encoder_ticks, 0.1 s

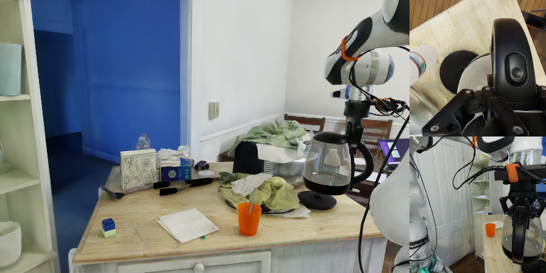R joints -39 -2 -29 -118 0 117 -85, 202 -503 249, 0 0 -100, -30 95 0, 40. Camera 85 557 493, 56 -80 -22, -82 -57 2
1604,2031,1717,704,2053,3378,1081,40

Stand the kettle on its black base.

1597,2142,1712,815,2102,3360,1049,0
